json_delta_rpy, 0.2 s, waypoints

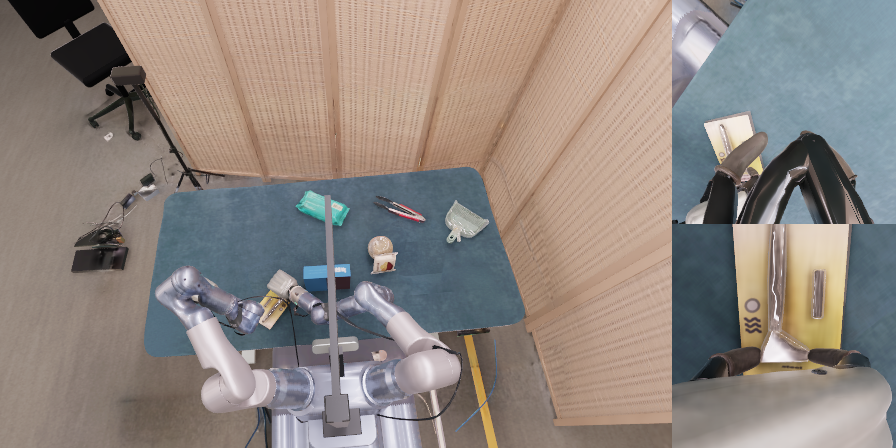R 363 179 19, -12 13 -98, 63 77 2, 41, tips -7 90 122, -21 125 143, -23 82 89, -39 73 79, -55 74 71. L 302 403 187, 5 -8 -100, 74 67 -1, 29, tips 23 90 118, 45 118 139, 34 79 81, 48 76 68, 58 79 49. Camera -107 -15 1403, 48 -2 -88, -8 -100 -2

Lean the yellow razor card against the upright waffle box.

{"right": {"position": {"x": 0.1, "y": 0.0, "z": 0.0}, "grip": 0.00}, "left": {"position": {"x": -0.1, "y": 0.0, "z": 0.1}, "grip": 0.37, "thumb": {"thumb_x": 0.0, "thumb_y": 0.1, "thumb_z": -0.1}, "index": {"index_x": 0.0, "index_y": -0.3, "index_z": -0.1}}}
